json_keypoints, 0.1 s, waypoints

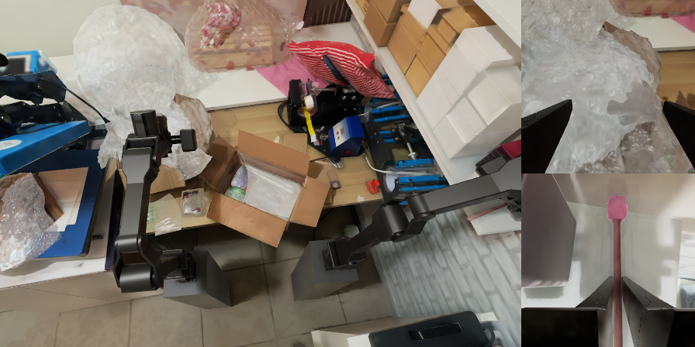R 35 -609 348, 14 -54 -83, -97 -26 1, 6. L 359 248 274, 76 -1 -65, -1 -100 1, 86. Camera -174 4 952, 49 -3 -87, -8 -100 -1
{"right": {"points": [18.2, -544.3, 447.5, 47.0, -605.8, 347.6, 22.4, -612.3, 347.8]}, "left": {"points": [267.1, 249.5, 351.3, 358.3, 195.3, 274.0, 359.2, 301.3, 273.5]}}

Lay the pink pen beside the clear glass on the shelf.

{"right": {"points": [19.1, -545.1, 447.6, 59.4, -603.3, 347.6, 11.2, -616.1, 348.0]}, "left": {"points": [267.1, 249.5, 351.5, 358.3, 195.4, 274.3, 359.2, 301.3, 273.7]}}
